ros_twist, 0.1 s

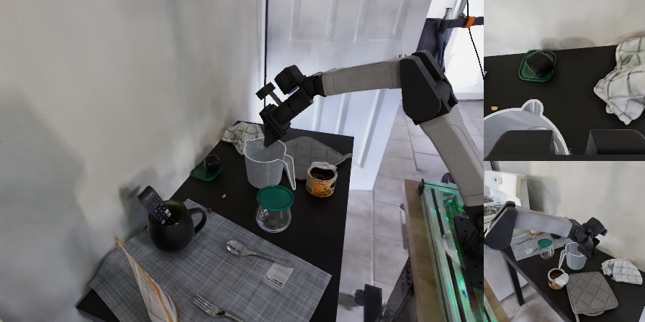R 548 -168 101, 70 11 -71, 3 -99 -12, 5. Camera 317 551 558, 34 -75 -57, -92 -39 -3

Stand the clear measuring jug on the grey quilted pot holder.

twist: {linear: {x: -0.075, y: -0.063, z: 0.060}, angular: {x: 0.01, y: 0.00, z: -0.73}}
gripper: {position: 0.000}
